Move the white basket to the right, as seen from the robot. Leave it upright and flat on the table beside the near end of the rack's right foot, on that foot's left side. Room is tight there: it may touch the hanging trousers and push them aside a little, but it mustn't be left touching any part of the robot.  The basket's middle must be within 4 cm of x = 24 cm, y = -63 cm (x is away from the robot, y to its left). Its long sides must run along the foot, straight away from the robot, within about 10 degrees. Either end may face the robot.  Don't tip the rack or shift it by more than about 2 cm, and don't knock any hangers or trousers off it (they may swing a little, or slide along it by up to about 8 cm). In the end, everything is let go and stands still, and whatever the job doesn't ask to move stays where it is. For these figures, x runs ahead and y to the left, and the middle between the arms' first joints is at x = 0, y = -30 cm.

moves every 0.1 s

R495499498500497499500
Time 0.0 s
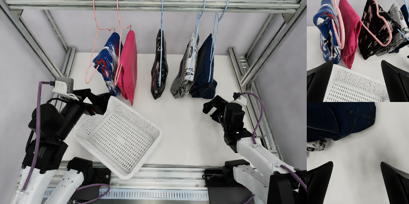C559 R572691360503546589586544474087 L449631345537504593590474465086

R490499495499495498500
R478497489499488496500
R467494484498482494500
R459492480498477492493
R457493478497474491493
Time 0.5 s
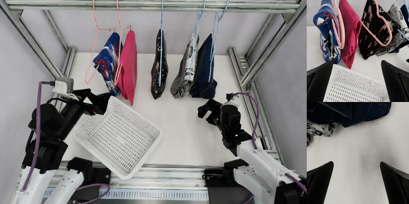C559 R562691355491548587591540487083 L449631345537504593590474465086

R469494485498481492495
R469490486499481492500
R465485487500479492500
R470483491501482494500
R467481490502481494493
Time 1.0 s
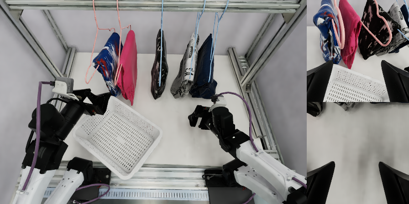C559 R550691348474554580594533508079 L449631345537504593590474465086

R466483487501480493493
R470485489501483494495
R467484489501481494500
R466486487500480493500
R470487489501483494500
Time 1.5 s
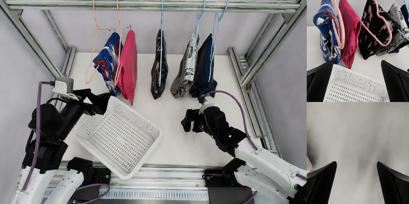C559 R539689343461558571592526529073 L449631345537504593590474465086

R466485488501481494494
R465484487501480494494
R470485490501483495495
R466484489501481495500
R464485488500479495500
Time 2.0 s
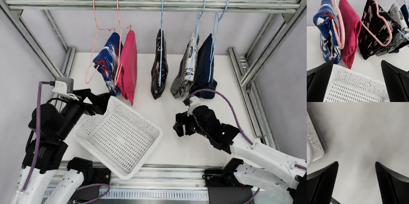C559 R528688337452563561586520547067 L449631345537504593590474465086

R469486491500482496500
R464485492500481496493
R465485494501481496493
R465485495501482496495
R467485497501482497500
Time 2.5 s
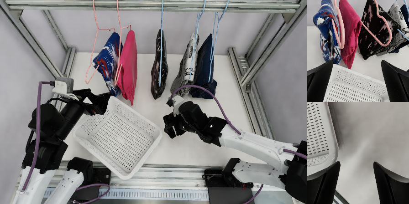C559 R517686335445568548576517563061 L449631345537504593590474465086

R473486498501485498500
R475487498501486498500
R477488498501487499500
R479487497501488500500
R481487497501490500500
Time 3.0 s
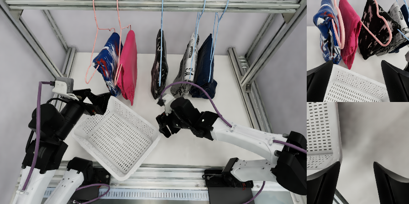C559 R511685335443572540568514572060 L449631345537504593590474465086

R481487497501490501500
R481487498501490501500
R481487498501491501500
R483487498501492501500
R485488498501493502500
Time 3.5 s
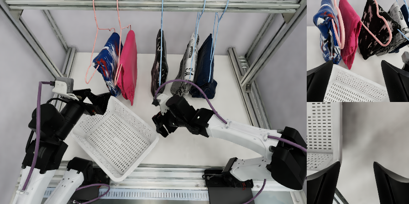C559 R507685335442573535563513576060 L449631345537504593590474465086

R488489498501494502500
R490489498502495502500
R490489499502496503500
R490489499502496503500
R491489499501497503500
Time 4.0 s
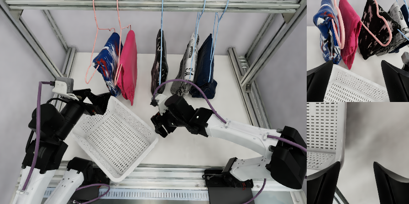C559 R505683334440573534561514578060 L449631345537504593590474465086

R494492501
R498496501
hold
R501502500
R501502500
R501502500
R501502500
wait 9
R496500499500502499500
R490499498500503499500
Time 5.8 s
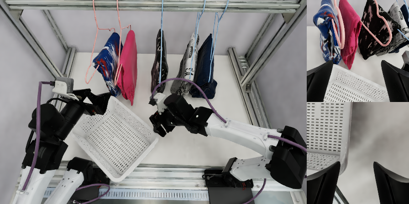C559 R503682334439572533559514580060 L449631345537504593590474465086

R476497497500506500500
R464492498500510501500
R459497508499510504500
R461504516497509506500
R467514525496508508500
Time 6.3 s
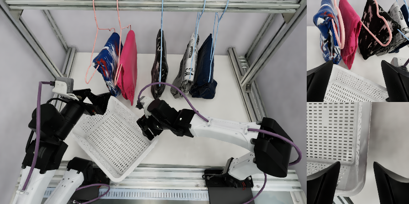C559 R492685331441574533561514578060 L449631345537504593590474465086

R467516528495506509500
R465512530496505511500
R463507530496504513500
R467500524498503513500
R473496519498502511500
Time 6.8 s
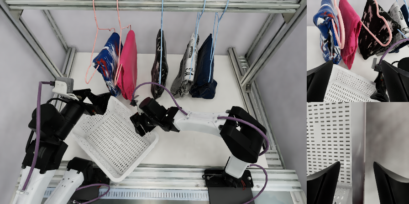C559 R483697338441575531565521573060 L449631345537504593590474465086

R481489514500501510500
R485486512500501508500
R490487510500501507500
R492489508500501506500
R494490508500502505460
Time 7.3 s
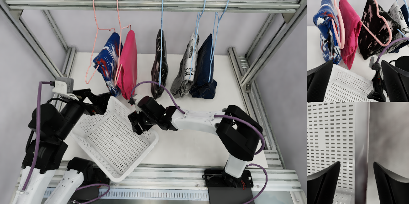C559 R480697340438572530564525573055 L449631345537504593590474465086

R494490508500502505460
R495491508500502504460
R496493506501501503478
R496495502501500502483
R496495501501500502485
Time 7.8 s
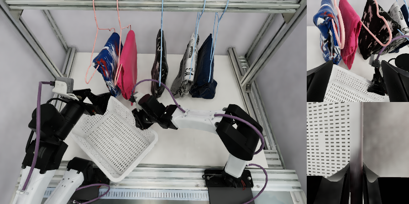C559 R479696342437571531565526572016 L449631345537504593590474465086

R496495501501500502485
R496495501501500502485
R503486497
R510478494
R517470490
R523462487
R519467489
R516481491
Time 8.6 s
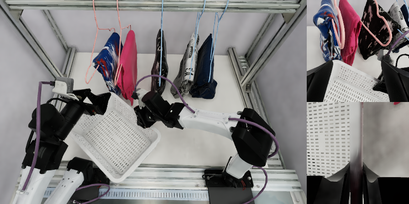C559 R482686340435568533564527572016 L449631345537504593590474465086

R512498493
R512506493497499497490
R511506494498499498490
R509504494
R507502495
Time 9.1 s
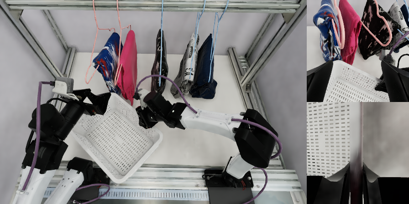C559 R485687339437571532565526571016 L449631345537504593590474465086

R503498496
R500493498
R499492499
R499496500
hold
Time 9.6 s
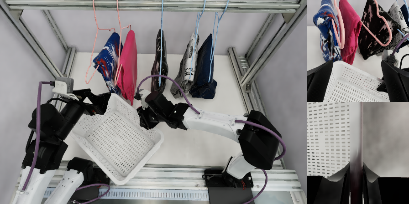C559 R485686338435570531564527572016 L449631345537504593590474465086

R499503501
R499503501
R499502501
R499502501
R499502501
R499502501
R499501501
R499502501
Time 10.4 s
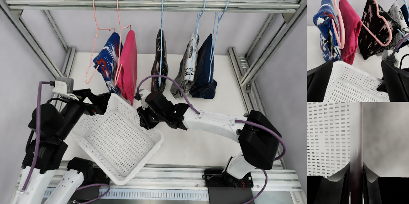C559 R485686338435569531564527572016 L449631345537504593590474465086

R500502501
R500502501
R500502501
R500502501
R500502501
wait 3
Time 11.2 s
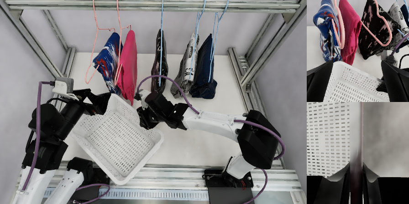C559 R485686338435570531564527572016 L449631345537504593590474465086

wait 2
R506499496500501499490
R513498492
R526497484499502499490
R537495478499503498490
R541488476500504499490
R544486482499507499490
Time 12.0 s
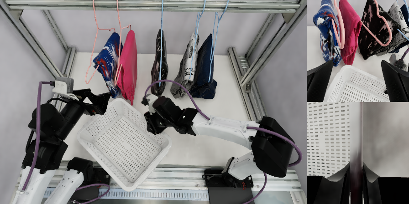C559 R494686332437571531565526572016 L449631345537504593590474465086

R547490486498510498490
R552497489495512496490
R542502491495510495490
R543503492494511495490
R545504492494511495490
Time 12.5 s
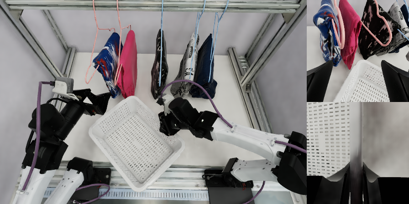C559 R509683331441572536571526565016 L449631345537504593590474465086

R553504491493513495490
R543503491494511496490
R542503491494511496490
R543505490493511496490
R551507490492513495490
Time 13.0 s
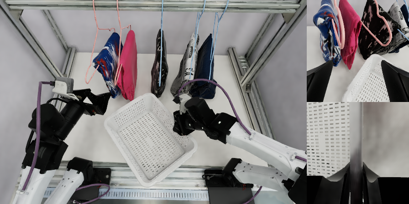C559 R525682331448574542580526554016 L449631345537504593590474465086

R542506490492510496490
R540505487492508496490
R541507485491507496490
R548508484490508496490
R539508484492506496490
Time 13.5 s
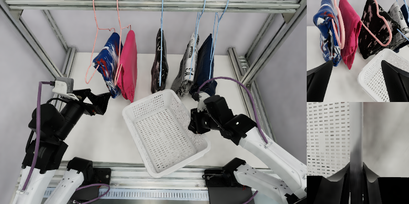C559 R539681332456576547588526540016 L449631345537504593590474465086

R537508483492505497490
R538509481490504497490
R544508479489505497490
R536508481490504497490
R532506481491503498490
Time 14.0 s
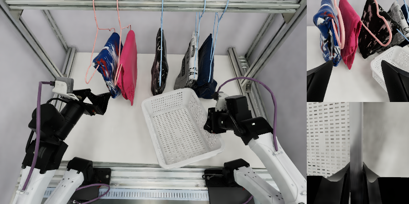C559 R558681331467580550594524523016 L449631345537504593590474465086

R532504482491502500490
R536502483491503501490
R540500489492503501490
R536497493493500501490
R523495495495497503490
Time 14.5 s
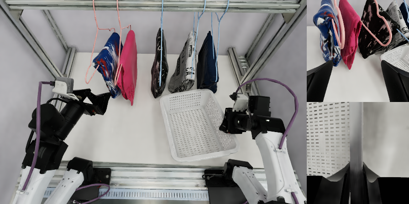C559 R576682331476583550597523509016 L449631345537504593590474465086

R522495496495495504490
R523496495496495504490
R518494494497495505490
R522494495498495505490
R522495494498494506490
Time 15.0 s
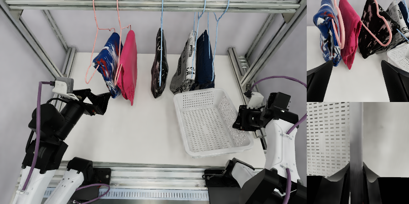C559 R591682333480585549598521505016 L449631345537504593590474465086

R516495493497494507490
R519497493498495507490
R518497493499495508490
R512497493499495509490
R516500495500498509490
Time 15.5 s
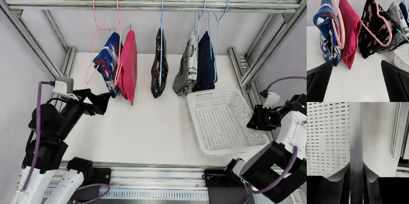C559 R607683334482585549598520502016 L449631345537504593590474465086

R516502497503499509490
R511501497503499510490
R511507498507501509490
R506509501510501508490
R502512501512502509490
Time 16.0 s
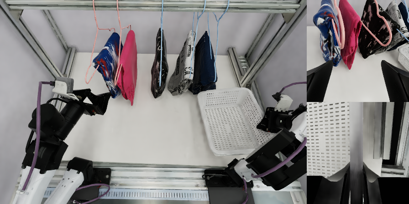C559 R619686334486582556598518499016 L449631345537504593590474465086

R494513500509501511490
R486515500508499512490
R482514500507498511490
R481515498506499511490
R481514497505499511490
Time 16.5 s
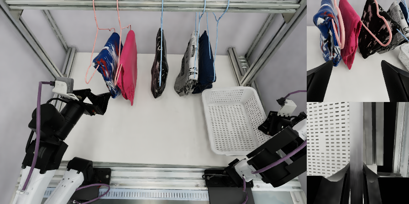C559 R622691334487575565598520498016 L449631345537504593590474465086

R482513497504499510490
R482512497503498510490
R482512497503498510490
R482513496503498510490
R482513495502499510490
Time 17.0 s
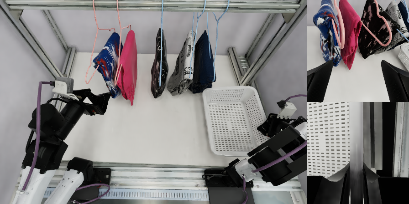C559 R623693335487571569598520498016 L449631345537504593590474465086

R481510495501499510490
R481508496500498509490
R481507496499498509490
R480507495499498509490
R480507495499498509490
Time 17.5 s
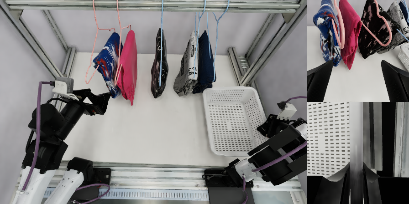C559 R623694335486570570598521498016 L449631345537504593590474465086

R480506495499498509490
R482505495498498509490
R485503496498498508490
R487502497499499507490
R490500497499499505490
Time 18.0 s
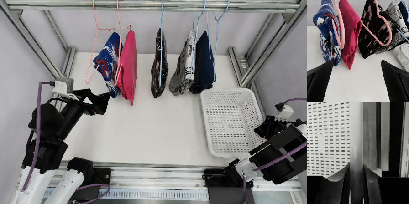C559 R620696334482570569597525499016 L449631345537504593590474465086

R493498499500500503490
R495498500
R497498501
R498498501
R499498501
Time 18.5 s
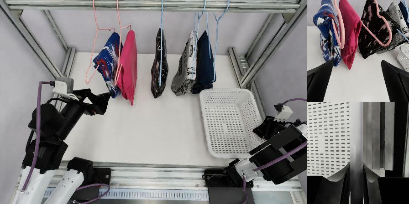C559 R619696334480570569596527500016 L449631345537504593590474465086

R500498501
R500498501
R501498501
R501498501
hold
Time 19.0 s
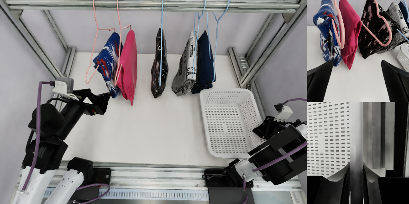C559 R619696334481570569596527499016 L449631345537504593590474465086

hold
hold
hold
hold
hold
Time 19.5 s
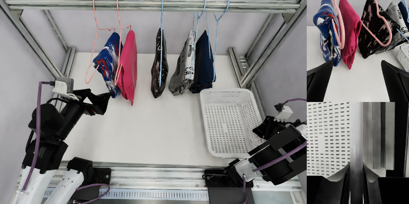C559 R618696334481570569596528499016 L449631345537504593590474465086

hold
hold
hold
hold
hold
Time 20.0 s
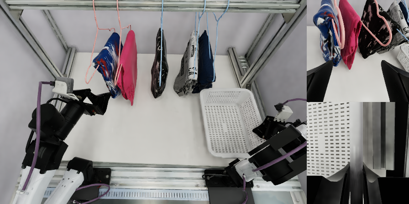C559 R618696334481570569596528499016 L449631345537504593590474465086

hold
hold
hold
hold
hold
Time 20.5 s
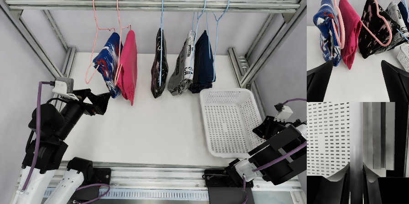C559 R618696334481570569596528499016 L449631345537504593590474465086

hold
hold
hold
hold
hold
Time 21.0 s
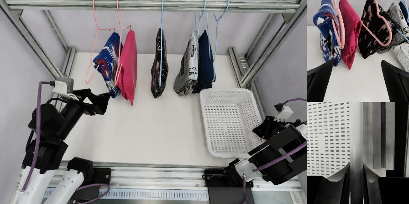C559 R618696334481570569596528499016 L449631345537504593590474465086

hold
hold
hold
hold
hold
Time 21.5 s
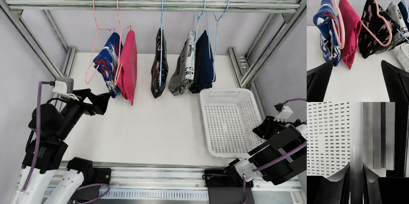C559 R618696334481570569596528499016 L449631345537504593590474465086

hold
hold
hold
hold
hold
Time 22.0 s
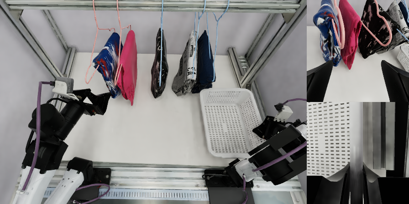C559 R618696334480570569596528499016 L449631345537504593590474465086

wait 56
R500503501
R500505502
R499505501500500501533
R499505501500500501533
R499506500499500501530
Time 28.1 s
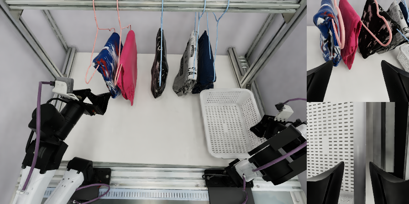C559 R618695335480568571596528500047 L449631345537504593590474465086

R500508498
R501509497496501500500
R501509496496501500500
R501509496496501500500
R502505493496501499500
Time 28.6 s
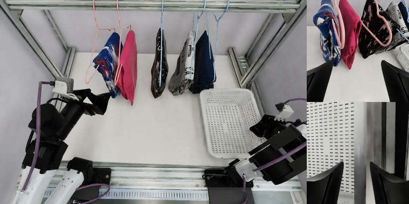C559 R618695335479567571596529500048 L449631345537504593590474465086

R503501489497501499500
R505490480497500499510
R507480471497500499510
R508465469498499496520
R503456472499498494513
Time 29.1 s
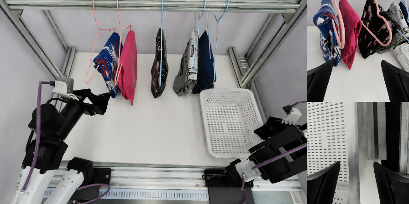C559 R622690329483569571596528497065 L449631345537504593590474465086

R495450477499497493521
R490449480499497492513
R489460483498497494513
R490472485498498496505
R491487488497498499500
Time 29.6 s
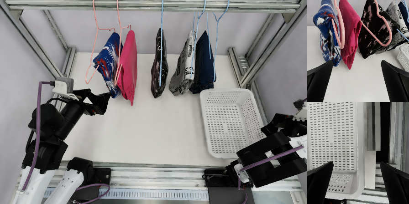C559 R622674325488568572598518499086 L449631345537504593590474465086

R494495490497499500500
R496497492
R499497493
R500497494
R501497494498500498500
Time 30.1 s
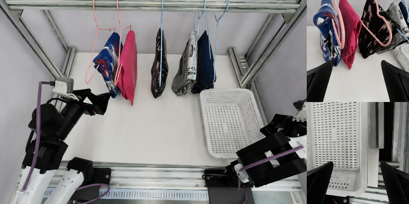C559 R621673324486569571598520500086 L449631345537504593590474465086

R501498495
R500498496
R499499498
hold
hold
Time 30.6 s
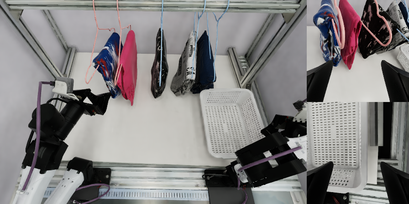C559 R621672323487570570598518499086 L449631345537504593590474465086

hold
hold
hold
hold
hold
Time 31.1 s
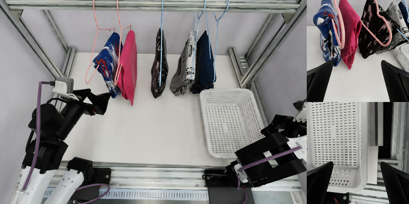C559 R621672322487570570598518499086 L449631345537504593590474465086

hold
hold
hold
hold
hold
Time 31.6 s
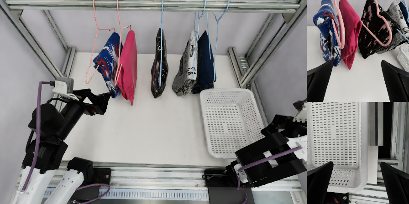C559 R621672322487570570598518499086 L449631345537504593590474465086

hold
hold
hold
hold
hold
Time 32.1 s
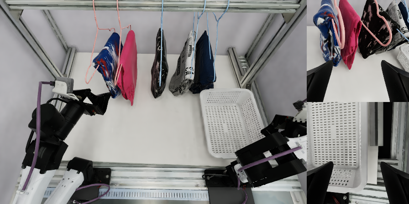C559 R621672322487570570598518499086 L449631345537504593590474465086

hold
hold
hold
hold
hold
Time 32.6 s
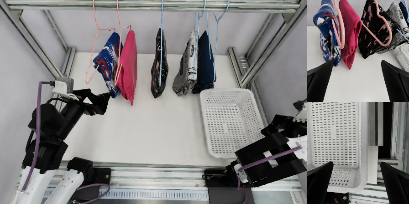C559 R621672322487570570598518499086 L449631345537504593590474465086

hold
hold
hold
hold
hold
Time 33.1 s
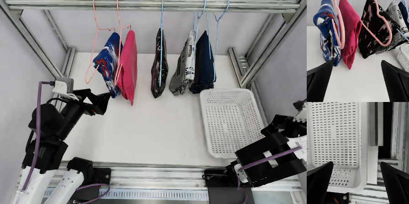C559 R621672322487570570598518499086 L449631345537504593590474465086

hold
hold
hold
hold
hold
